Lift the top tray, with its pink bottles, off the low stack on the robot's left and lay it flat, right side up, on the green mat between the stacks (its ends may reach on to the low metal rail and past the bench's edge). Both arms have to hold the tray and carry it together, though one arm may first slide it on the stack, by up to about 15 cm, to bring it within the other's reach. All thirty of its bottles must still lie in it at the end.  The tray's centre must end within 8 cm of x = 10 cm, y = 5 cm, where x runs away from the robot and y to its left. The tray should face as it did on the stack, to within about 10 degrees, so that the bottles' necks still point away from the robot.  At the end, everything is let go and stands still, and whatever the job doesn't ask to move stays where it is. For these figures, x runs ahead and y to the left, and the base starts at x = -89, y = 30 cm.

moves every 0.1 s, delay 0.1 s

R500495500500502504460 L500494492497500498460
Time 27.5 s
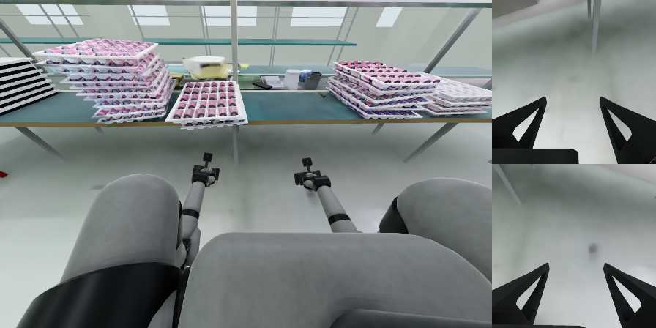C545 R587659385512569571598481501083e576602270 L445653389486566574598520501083e455601271

R502488501500503507460 L499489484494499497460
R502479502499506512460 L497479473490499496461
R501474502499507516481 L494476464486499494482
R499470503499508518500 L495472461485499493500
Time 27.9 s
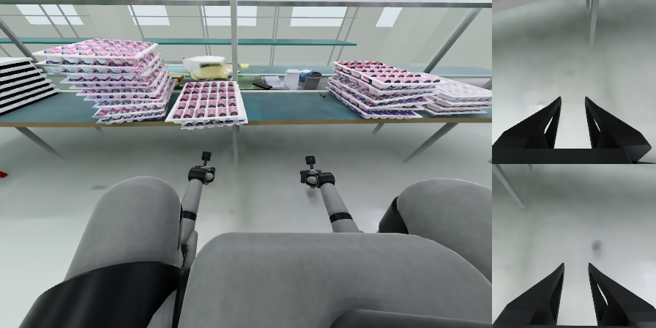C545 R588653385507572569600495494034e575602270 L445646380490575565599513499035e453602268

R498470503499507518500 L496472462486499493500
R496466503499507518500 L498467463486499493500
R494456505501507517500 L497462463486499493500
R489446507501506512500 L498452473490499495500
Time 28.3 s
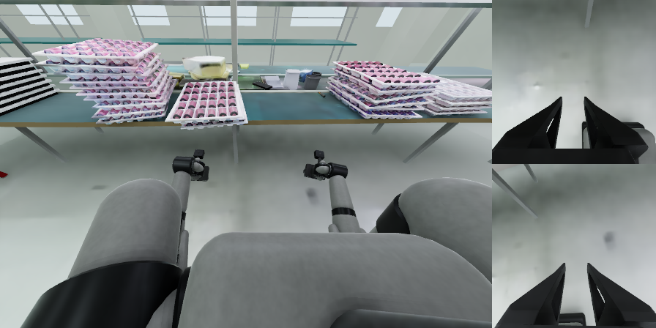C545 R586642384495575566597521484035e570601273 L446634364501588547600500499036e447599266

R485442506501504509500 L491447484498503498500
R491459505501502505500 L492463492499501500500
R501476505 L492480496496497504500
R495470502 L500474498499499501500
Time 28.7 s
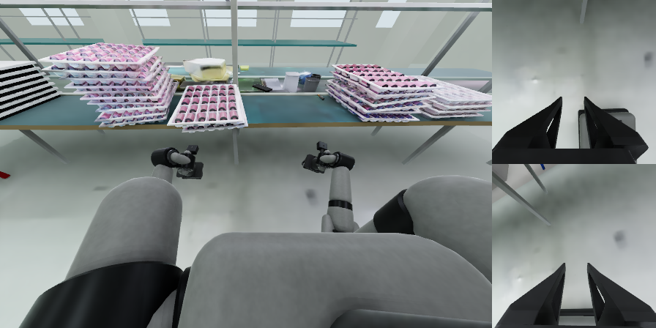C545 R582634386491573568594529481035e565602276 L445629360502590544600498498036e441598266

R495476498e490470500 L499474498497498501500
R489459502e485469503 L495461500501500501500
R492469502 L496469500497498502500
R487458502 L496461501501501501500
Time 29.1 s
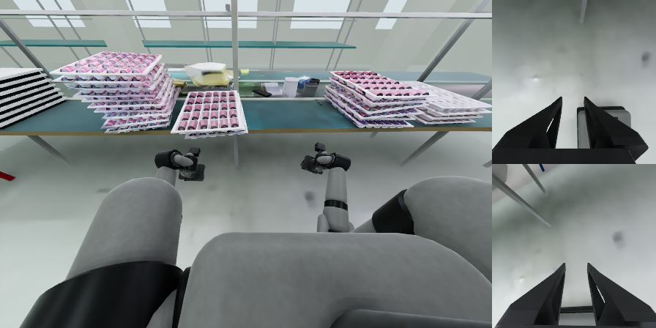C545 R578634386491573567594529481035e562602277 L445629359503589545600498498036e442598265

R495471500 L496470499497498502500
R489461500 L497461500501501500500
R495471500 L496471500499499501500
R497482501 L497481500497497502500
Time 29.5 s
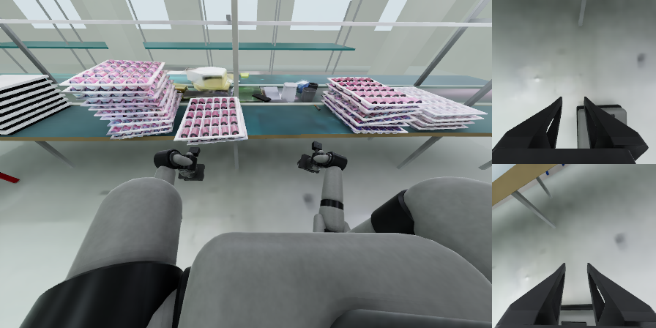C545 R574633387490573568594529482035e559602277 L444629359502590544600498498036e442598266

R495472500 L496471500499499502500
R495478497e489469499 L499472500499499501500
R489460501e485467503 L495460501501500501500
R492469502 L496470500499498502500
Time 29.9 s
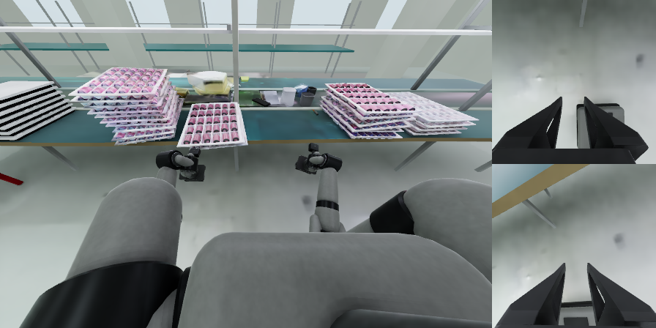C545 R573635386492574567594528480035e557603277 L445630359503590543600498499036e443598266

R487458503 L496461500501500501500
R494472500 L497470499498499502500
R489462500 L497462500500501501500
R495472500 L496471499498498502500
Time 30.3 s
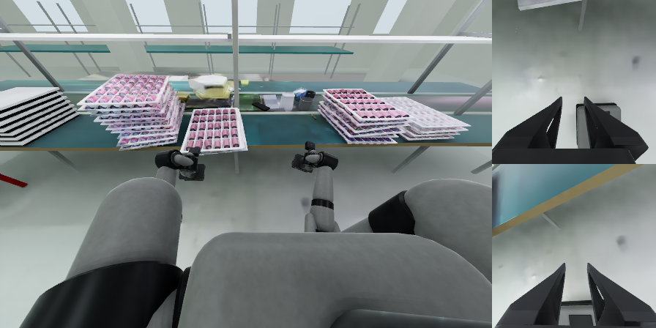C545 R568634387491573567594529481035e553603277 L445630359503590544600498498036e443598266

R489460501 L496462500501500501500
R495471500e488467500 L497469500498498502500
R489462500e484466503 L496461501501501501500
R492472500 L496470500497498502500
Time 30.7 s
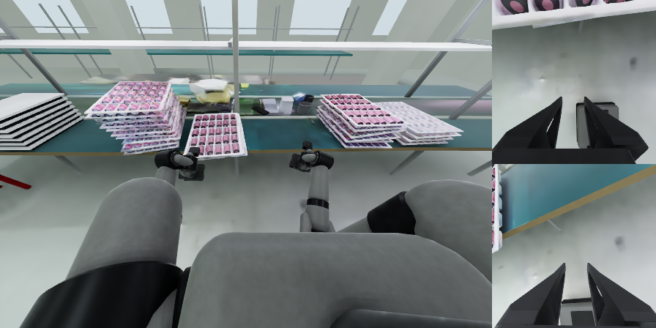C545 R564634387492574567594528480035e550602277 L445629359503590544600498498036e442598266

R484460502 L495463501500500501500
R492472501 L495471500497498502500
R484463501 L495463502500500501500
R492473500 L494471501498499502500
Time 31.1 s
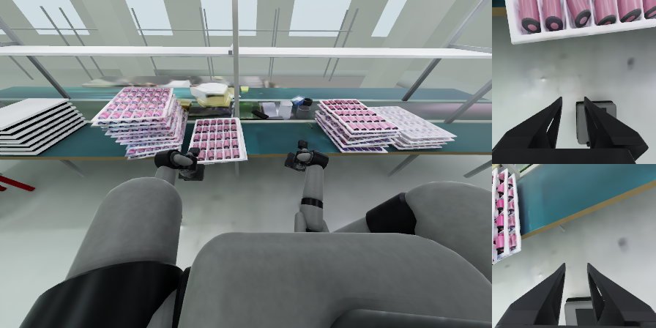C545 R559632388491573568594529481035e545603277 L444629359503590544600498498036e441598266

R482478500e481475500 L490477504498500501500
R476481500e474483500 L485481506498501501500
R463482500 L483482508499503500500
R479486501 L488488506
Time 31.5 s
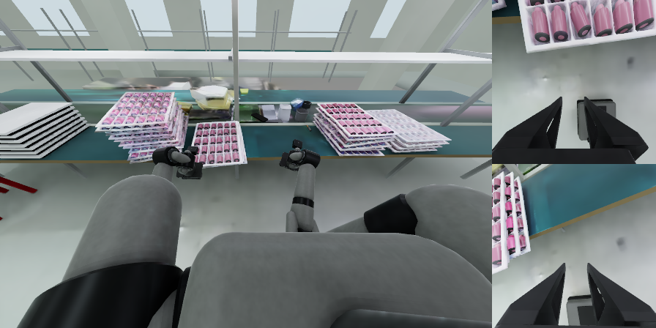C545 R547629388490573568594529482035e539601277 L441627361504591542600498496036e438594268

R483494499 L485493507500502501500
R476500498499502498500 L483497510500503500500
R463498499e472490496 L478499510500504500500
R478498500e478491499 L483496508e486483503
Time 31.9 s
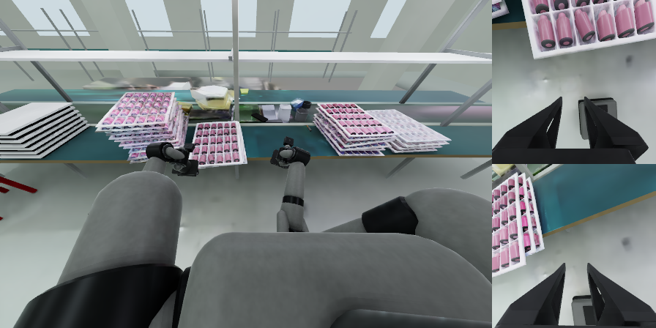C545 R536627388492573568594528481035e531599277 L435627365506590542600497491036e430587270

R478501499 L483497507499502501500e488483504
R471501500 L483499509499503499500
R461500499 L478497511500504500500
R478499500 L482495508
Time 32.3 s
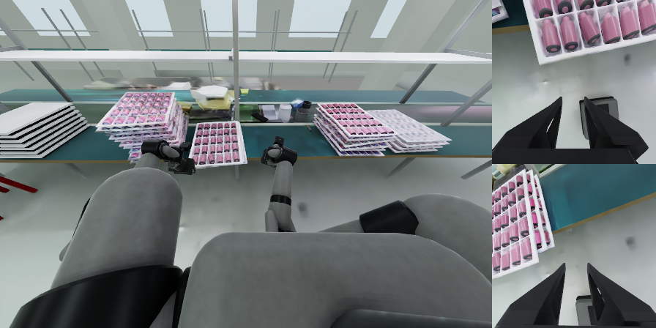C545 R525626388491573568594529482035e524596276 L431628368510590541599494487036e425580271

R480500499 L483496507500502501500
R478500499e484489498 L485498508500503500500e488474506
R473500499e483489498 L482498508500503501500e488473506
R480500500 L483493508
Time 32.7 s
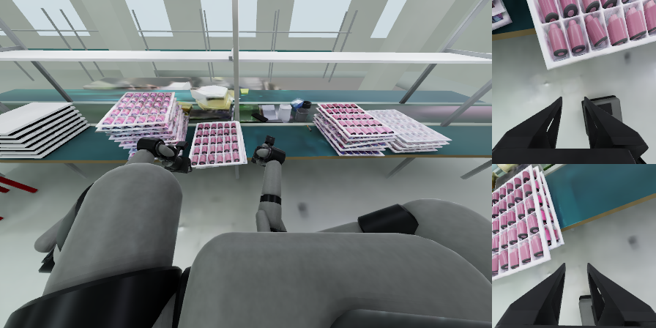C545 R516626388492573568594528481035e519594275 L426629371512591541598494483036e420573273

R485500500 L487494506500502501500
R488501499 L490497504
R491500500 L490497504
R492500500 L491496504500501500500
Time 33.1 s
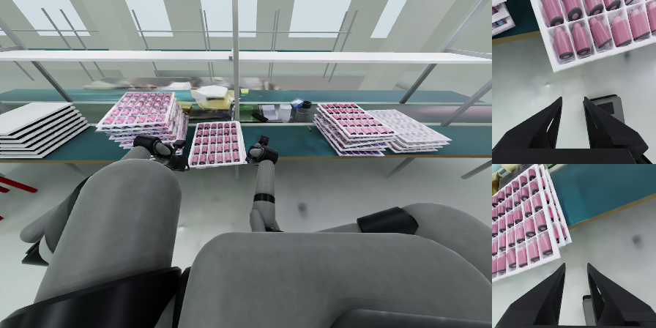C545 R510626388491573568594529481035e516592275 L423628373513591540598494481036e418568275

R494500500 L493496504
R494500500 L492496503
R494500499 L492496503
R493500499 L493497503500501501500
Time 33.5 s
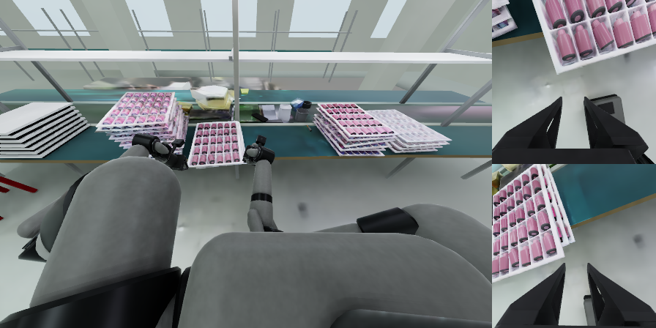C545 R507626388491573568594529481035e516591275 L422628374514591540598493480036e418567275

R497500500 L494497502
L495496501
L496496501
L496496501
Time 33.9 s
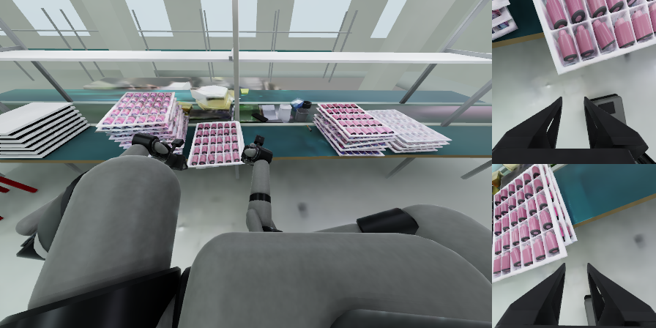C545 R506626388491573568594529481035e515591275 L421628374514591540598494480036e418566276

L496497501
L497498500
L498498500
hold
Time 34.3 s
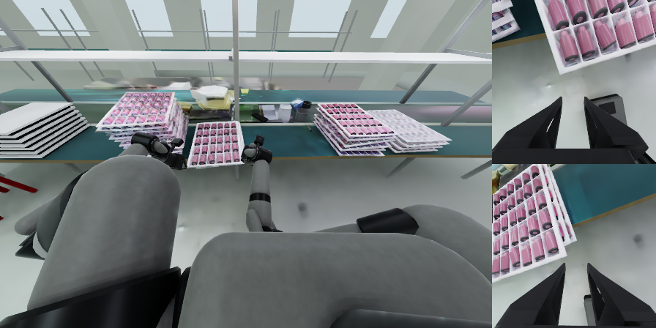C545 R506626388492573568594529481035e515591275 L420628374514591540598494480036e418566276

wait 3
B504497503
B508495505
B513493506
B516491507
B517491508
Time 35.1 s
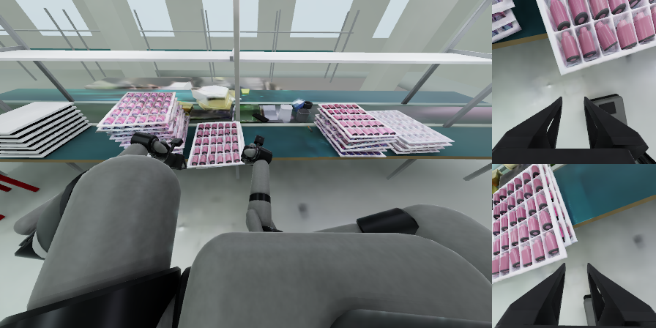C545 R506626388492573568594528481035e515591275 L420628374514591540598494480036e418566276

B517490508
B517490508
B517490508
B518491508
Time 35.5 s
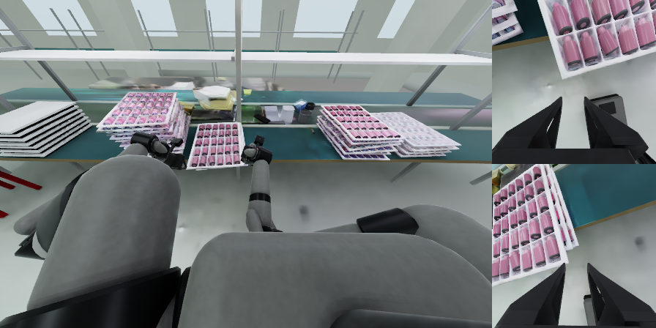C545 R506626388492573568594528481035e515591275 L420628374514591540598494480036e418566276

B518491507
B518491508
B518490508
B517490508
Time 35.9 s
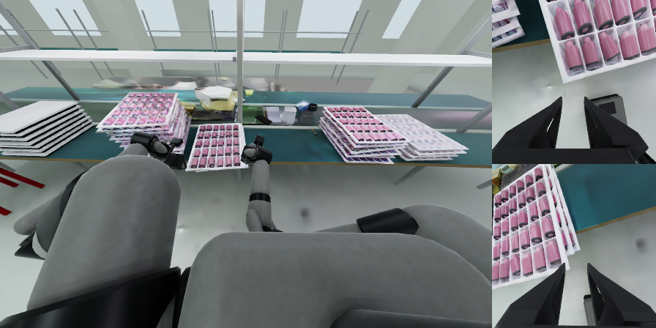C545 R506626388492573568594528481035e515591275 L420628374514591540598494480036e418566276

B517490508
B517491508
B517491507
B518491507
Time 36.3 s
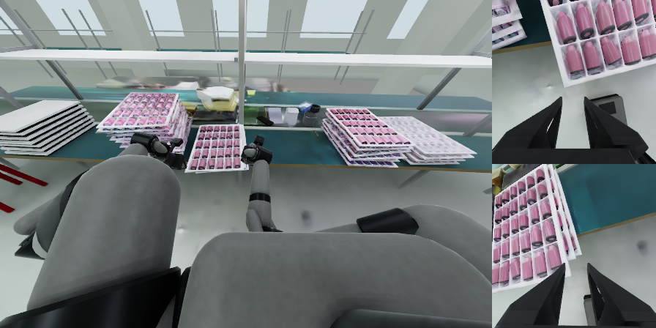C545 R506626388492573568594528481035e515591275 L420628374514591540598494480036e418566276

B518490508
B518490508
B517490508
B517490508
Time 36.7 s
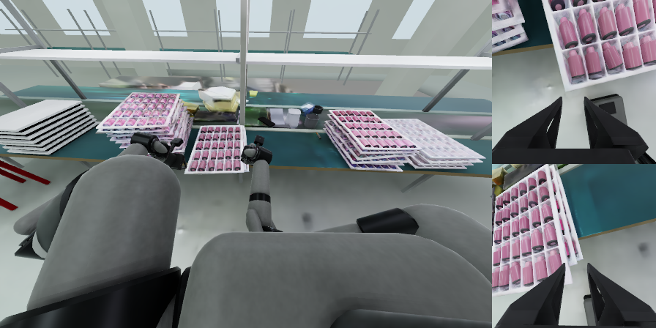C545 R506626388492573568594528481035e515591275 L420628374514591540598494480036e418566276

B517491507
B517491507
B517491508
B517490508
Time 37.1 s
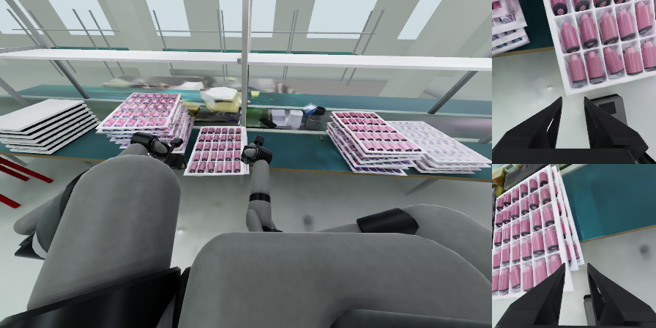C545 R506626388492573568594528481035e515591275 L420628374514591540598494480036e418566276

B517490508
B518490508
B518490508
B518490508
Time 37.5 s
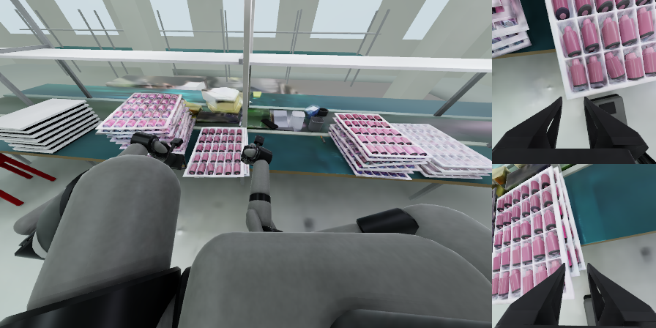C545 R506626388492573568594528481035e515591275 L420628374514591540598494480036e418566276

B517490508
B517490507
B517491507
B517491508
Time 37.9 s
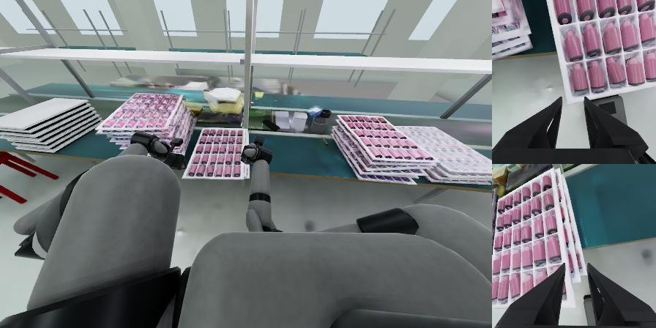C545 R506626388492573568594528481035e515591275 L420628374514591540598494480036e418566276

B517491508
B517490508
B517490508
B518490508
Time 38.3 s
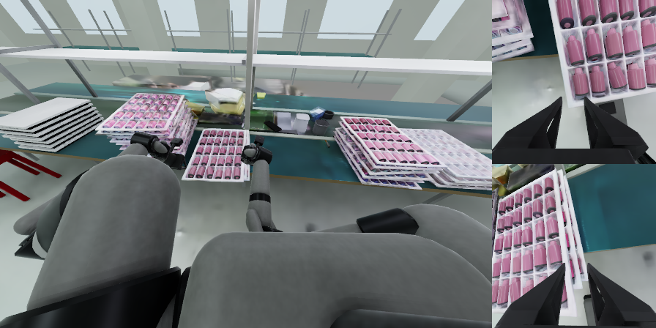C545 R506626388492573568594528481035e515591275 L420628374514591540598494480036e418566276

B518490507
B518490507
B517490508
B517490508
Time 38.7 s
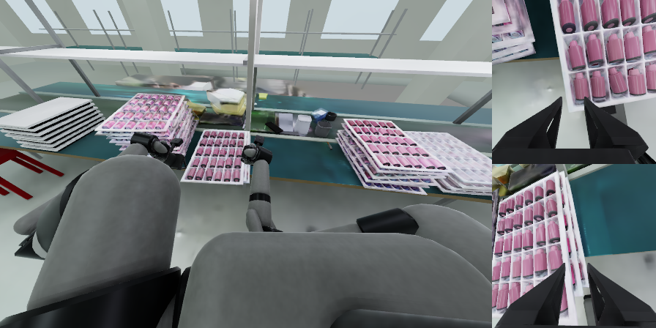C545 R506626388492573568594528481035e515591275 L420628374514591540598494480036e418566276

B517491508
B517491508
B517491508
B517490508
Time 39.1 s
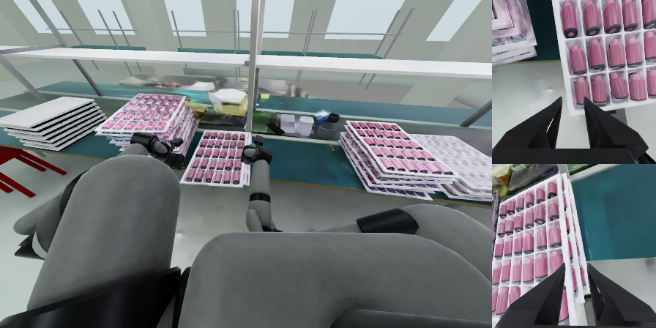C545 R506626388492573568594528481035e515591275 L420628374514591540598494480036e418566276

B517490508
B518490507
B518490507
B518490508
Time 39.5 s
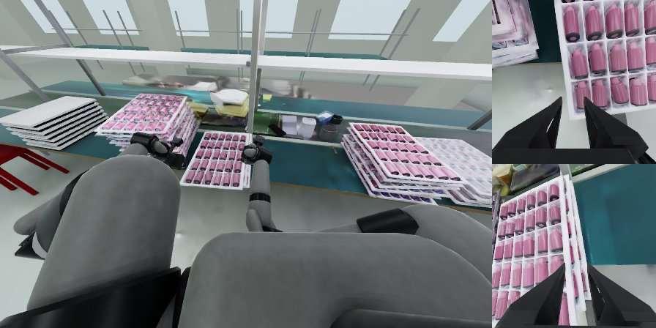C545 R506626388492573568594528481035e515591275 L420628374514591540598494480036e418566276

B517490508
B517490508
B517490508
B517490508
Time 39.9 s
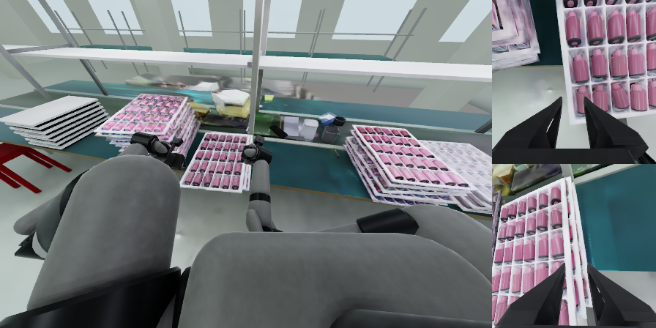C545 R506626388492573568594528481035e515591275 L420628374514591540598494480036e418566276

B517490508
B517491508
B517491507
B517491507
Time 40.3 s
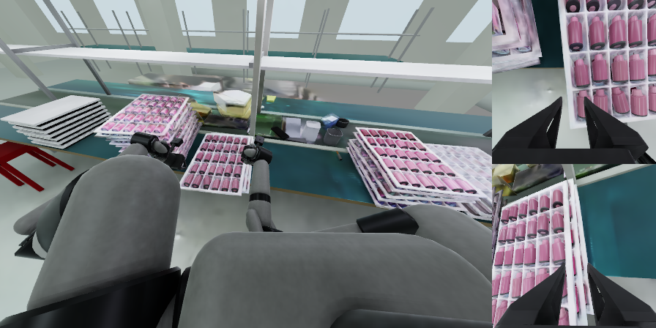C545 R506626388492573568594528481035e515591275 L420628374514591540598494480036e418566276

B517490507
B517490508
B518490508
B518490508
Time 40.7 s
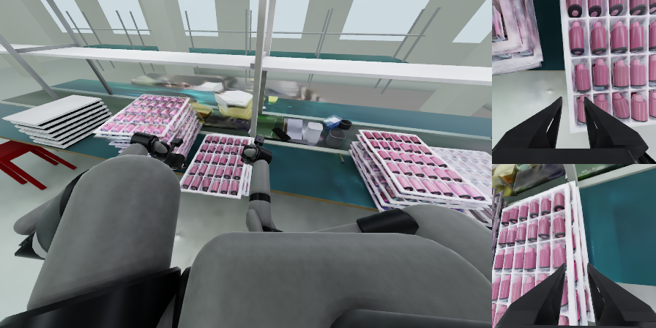C545 R506626388492573568594528481035e515591275 L420628374514591540598494480036e418566276

B518490508
B517490508
B517490508
B517490508
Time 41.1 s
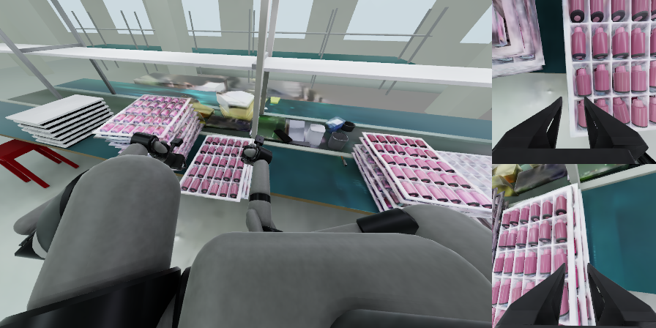C545 R506626388492573568594528481035e515591275 L420628374514591540598494480036e418566276

B517490508
B517490508
B517490507
B517490507
